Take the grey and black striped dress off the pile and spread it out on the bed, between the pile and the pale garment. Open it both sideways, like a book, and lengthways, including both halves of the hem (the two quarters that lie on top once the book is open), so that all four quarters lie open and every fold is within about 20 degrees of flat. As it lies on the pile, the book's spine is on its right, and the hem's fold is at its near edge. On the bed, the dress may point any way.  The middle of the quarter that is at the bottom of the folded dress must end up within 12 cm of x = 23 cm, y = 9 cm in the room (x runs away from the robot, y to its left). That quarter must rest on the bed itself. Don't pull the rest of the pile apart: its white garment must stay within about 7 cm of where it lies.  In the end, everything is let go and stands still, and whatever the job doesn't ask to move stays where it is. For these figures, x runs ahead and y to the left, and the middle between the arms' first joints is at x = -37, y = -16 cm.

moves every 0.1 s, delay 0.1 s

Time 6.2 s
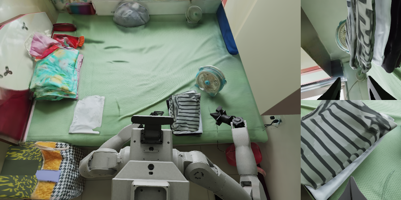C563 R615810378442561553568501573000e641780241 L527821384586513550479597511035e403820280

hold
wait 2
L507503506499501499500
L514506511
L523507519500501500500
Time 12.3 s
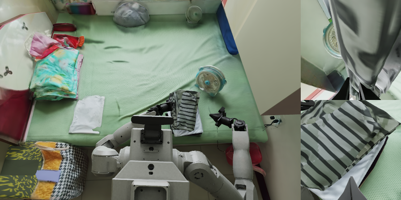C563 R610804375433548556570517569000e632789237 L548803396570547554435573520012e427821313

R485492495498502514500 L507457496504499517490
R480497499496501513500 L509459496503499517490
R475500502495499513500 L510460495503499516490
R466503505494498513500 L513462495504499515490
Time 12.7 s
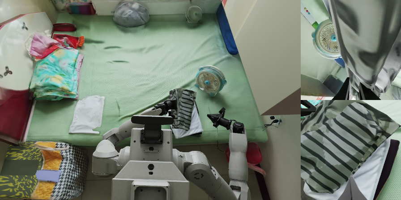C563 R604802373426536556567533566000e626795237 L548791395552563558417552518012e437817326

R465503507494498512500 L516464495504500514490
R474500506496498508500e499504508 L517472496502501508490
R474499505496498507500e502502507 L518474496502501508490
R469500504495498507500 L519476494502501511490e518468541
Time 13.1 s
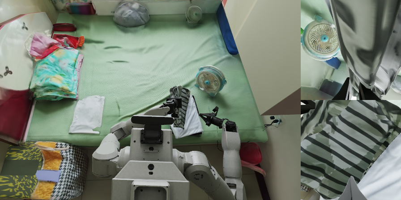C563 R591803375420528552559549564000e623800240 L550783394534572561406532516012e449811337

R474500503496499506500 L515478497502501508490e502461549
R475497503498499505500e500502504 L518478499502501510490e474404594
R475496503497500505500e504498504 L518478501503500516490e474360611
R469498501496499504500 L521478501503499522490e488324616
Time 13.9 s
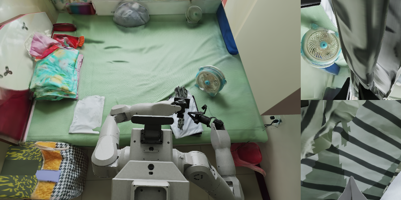C563 R569803378416523550552563557000e621803243 L559779391522577560403514518011e450785363

R472485508501503499500 L494470528502488540490e531256571
R472482511503503500500e499505513 L480470542501486540490e523263560
R471483512503503500500e507500515 L467470555500484539490e516271550
R475485507503501499500 L462470558500483536490e513282540
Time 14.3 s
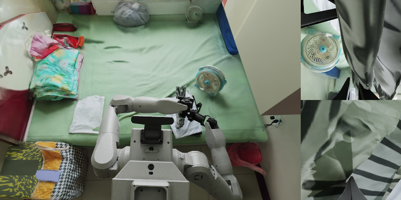C563 R561801383422526557559562552000e620804246 L561777391513579560402502520011e452767373

R482486501503498500500 L464469554501483532490e514295531
R475488503503498502500e509496514 L455469560501482529490e506309523
R479489503503498502500e516490513 L456469558502483525490e505325516
R486489500502497501500 L460469554502484520490e504340510
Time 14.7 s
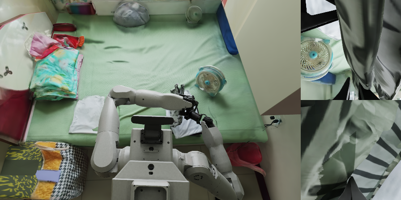C563 R555801385425527560562560551000e623803249 L559778395500580559402487518011e453748379

R481490503502497501500 L454471558502484518490e497358505
R483494505e505499512 L456470555503485515491e496375501
R483494505502499501500e506498513 L457471553503487512491e493394498
R481496509502500499500 L453475552503488509491e485414497
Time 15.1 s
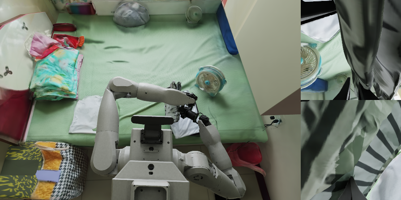C563 R549799386423525558560560553000e626802254 L553777401486580558404475512010e453728382

R474497515502501498500 L450479550503489507491e477435496
R468493517503501499500 L450483547503491505491e472456496
R482492513503501500500e496507519 L472487530502496501491e480477497
R482494512503500500500e498504520 L486496517501500498491
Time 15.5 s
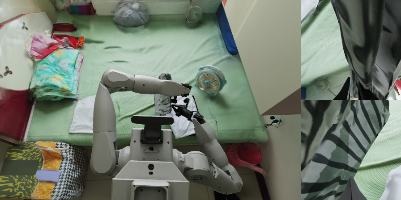C563 R538799392425526560562558553000e624805262 L532772420467575557407464494010e446711382

R479499515502500498500 L489506511499502498491
R473497518503500498500 L485509511499502499491
R473499519503500499500 L480510515500500499491
R474504518503500498500 L479512518500500499491e478517499
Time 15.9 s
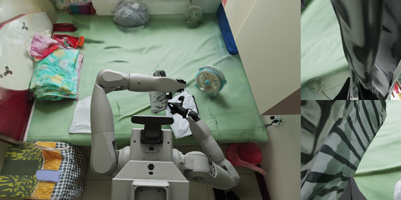C563 R531799396425527561564556553000e621808269 L526775423466576556407463493010e439712381

R475508518502500498500 L482514516e479523499
R475509518503500498500 L483519514499501497491
R475510518503499498500e485509523 L483522512499500498491
R475512518503499499500e485508523 L483518515500500498491
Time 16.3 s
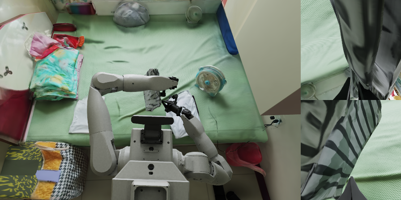C563 R522805401426529561566552554000e615813276 L515781431463575554408462490010e431719381

R485505514 L494510510500502498491e489521498
R485506514502499499500 L495509510500502497491e488526498
R481512515502499498500 L491517511499501497491
R475515517503499497500 L484527512
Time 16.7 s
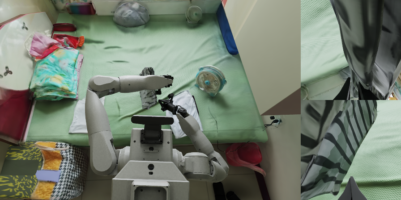C563 R516811407427530562567550555000e611815282 L507785437461575554409462487010e425726380

R476517518503499497500 L482523515499501499491e486524495
R478517518503499497500 L483520517500500499491e487528494
R482515518503499498500 L489518514
R484516518504500496500 L491521512499501498491
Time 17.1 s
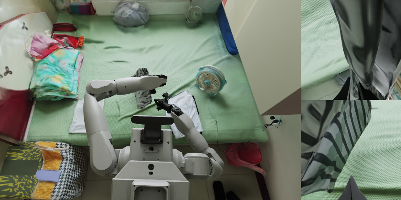C563 R508820413429532562569545556000e605818288 L496795443457574551410459484010e419735378

R486518517504500495500 L493517512e495519496
R489514514503500496500 L497511511500502498491e497521496
R492510512503500496500 L500510507
R493508510503500496500 L501509506499502498491
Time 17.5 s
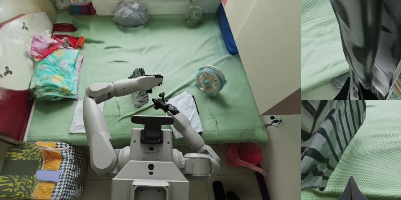C563 R505829418431534564573538557000e601819293 L488802448454574549411457482010e417743376

R493507509503500496500 L504506507500502498491
R493506507503500497500 L507502507501502498491e502512498
R493504506502499498500e490503504 L509501505501503497491e502513498
R494501505 L511503501500504497491
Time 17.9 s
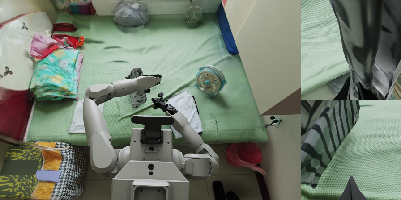C563 R504833421434536566575533557000e600819294 L486803451453573549412457480010e416746375

R494501504501500499500 L510506500499504497491
R494502504502500498500 L509502503500503497491
R495504505502500498500 L510500505500503497491
R494503505502499498500 L510498505501503497491e502506499
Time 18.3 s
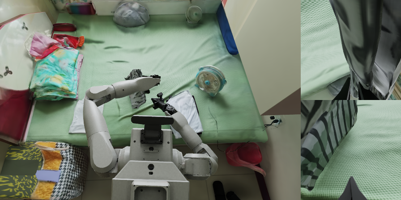C563 R503834422435536567576531557000e598820295 L484807451452573548413455480010e416748375

R494499503 L512498503501504497491e502506499
R495496502 L513499500500504497491
R496495502 L514498500500504497491
R496495502 L513498500500503497491
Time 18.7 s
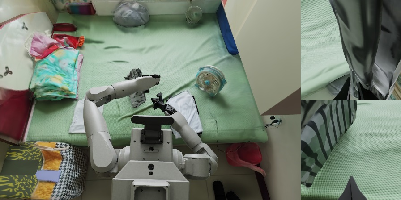C563 R503836422435537567576530558000e598820295 L483807452452573548413455480010e416750374

R496495502 L514496501500503497491
R496497501 L514495501501504497491
R498498500 L511495501501503497491
R499500500 L506496501
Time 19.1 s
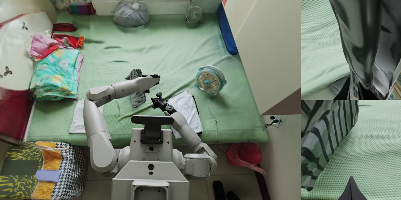C563 R502835423435536567576529558000e597820296 L484808452453574549412456482010e416750374

L504499500
L503501499
L502501499
hold
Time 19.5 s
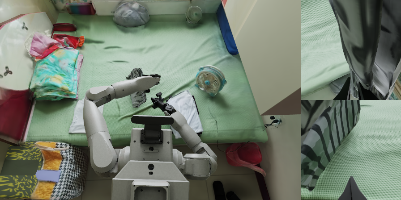C563 R502835423435536567576529558000e597820296 L485807452454574549411457482010e416749374

hold
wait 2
R501501500 L502502501499500501491
R501502500500501499500 L504503501499500503491
R502504500 L509504502499500505491
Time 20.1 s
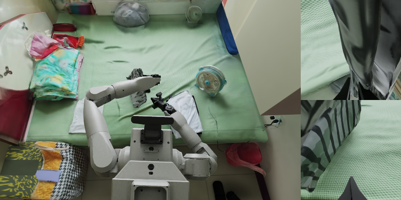C563 R502835423435536567576529558000e597820296 L486807452454574549411457483010e417750375

R502504500500501498500 L509505504498500506491
R502504500 L508504503499500504491
R502504500 L506503502499500503491
R502504499499500499500 L504503502499499504491
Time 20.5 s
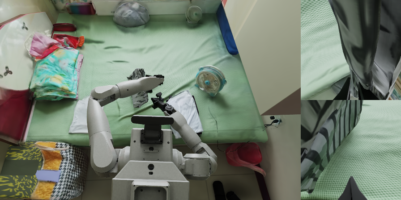C563 R503836423436537568577527557000e597820296 L490809453451572548414452484010e423750376

R503505500 L503504503499499505491
R502504500500500499500 L503504502499499504491
R503503500500501498500 L505504501499500503491
R503503500 L505504502499500503491
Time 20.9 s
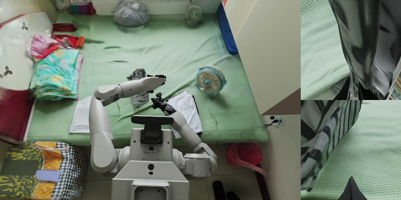C563 R503837423437538568578527557000e597820296 L492810453447570547416448484010e427751377

L501502502499500503491e507507500
Le503506499
L497501500
L496501500
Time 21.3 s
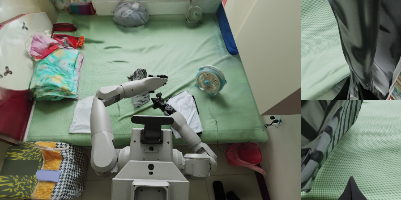C563 R504838424438539568578526557000e597820296 L494811454446570547417446485010e430752377

L496500501
L498500501
hold
hold
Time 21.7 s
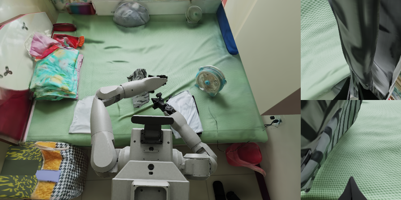C563 R504838424438539568578526557000e597820296 L493811454445570547418446484010e430753377

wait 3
R501499500 L502499501
L503499501499500502491
R502498501500500499500 L506498502499500504491
R503498501 L510498502499500505491
R503498501501500499500 L510499501499500503491
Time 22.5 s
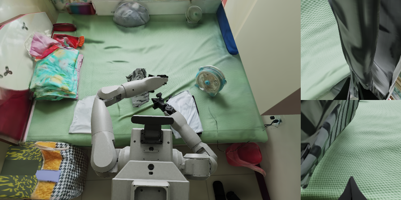C563 R504838423438540568578526556000e597820296 L493810455442567546420442484010e432753377

R502496501501500498500 L509498501499500503491
R502496502 L508497502499500503491
R502495502 L507497503499500504491
R502496502 L506497502499500503491
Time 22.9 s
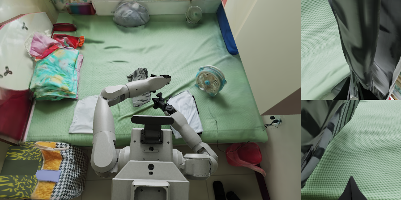C563 R505837424439541568579524557000e598819296 L496810455439566544423438485010e437752378

R502496501500500499500 L508495502500500502491
R501497500 L505495502
R500497501 L502497502
R500498501
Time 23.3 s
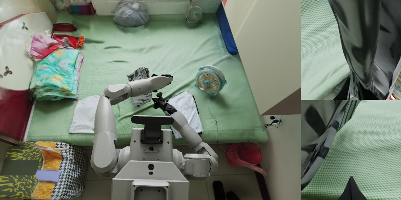C563 R505837424439541568579523557000e599819296 L498810455438564544424436486010e441750379

R500498501
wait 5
R498499499 L495498498501500498491
R496499499500500502500 L491497497501500495491
R492498497500499504500 L485495495502500491491
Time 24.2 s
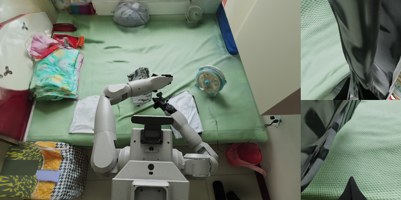C563 R505836424439541568579523557000e598819297 L498809454440566545423438486010e437749379

R490498497500499504500 L479493496503500490491
R491499497500499504500 L481494498503500493491
R492499496499499504500 L485496498502500494491
R493501496499499503500 L491498497502500494491e479505494
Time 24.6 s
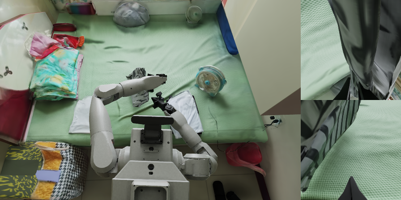C563 R503835424437538568578525557000e598819297 L491807454445570546417446484010e427748378

R494501497499499503500 L495498495502501493491e481506493
R495500498 L495500496501501495491
R495500498499499502500 L495505496500501496491
R496499498499499503500 L493505497501500496491
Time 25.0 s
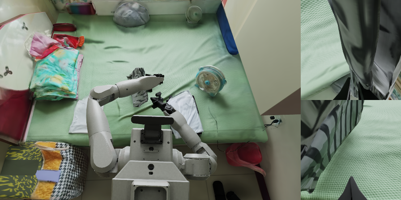C563 R501834423436536567576528558000e597820296 L489806453451572549414452484010e421749376

R496499498499500503500 L495504498501500496491
R497499498 L496504497501500497491
R496500497499500502500 L497505498501500497491
R496501497 L500504498
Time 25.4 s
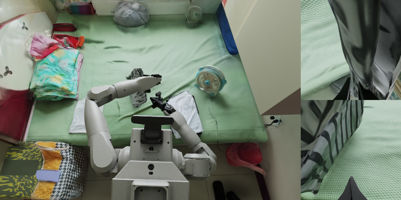C563 R500833423434535567575531558000e596820296 L486807452454574549412456482010e418750375

R498502499 L501503499
R499502499 L502501499
R499501499 L503500499
R499501499 L503501499
L503500499
L502501499
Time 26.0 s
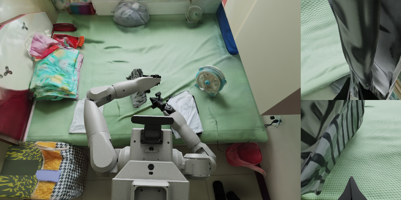C563 R500833423434535566575531558000e596820296 L486808452454574549411457482010e417750374

hold
hold
hold
hold
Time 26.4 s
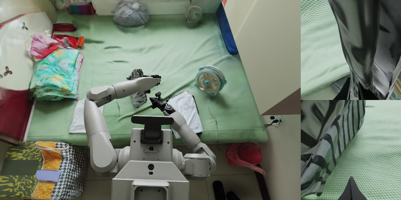C563 R500833423434535566575532558000e596820296 L486808452455574550411457483010e417750374

hold
R500502500 L500501501
R500504500 L500504500
R500506499 L500505500
R500507499 L500506500
R500507500 L500507500
R500506500 L499507500
